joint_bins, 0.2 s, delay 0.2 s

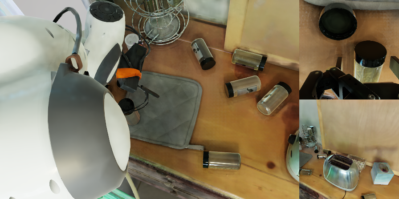R joints 39 -2 -1 -150 35 143 -97, 303 303 17, -20 28 -94, -95 -31 10, 78. Camera 65 -136 810, 31 32 -89, 47 -87 -15

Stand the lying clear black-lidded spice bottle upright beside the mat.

128 128 128 128 128 128 128 205
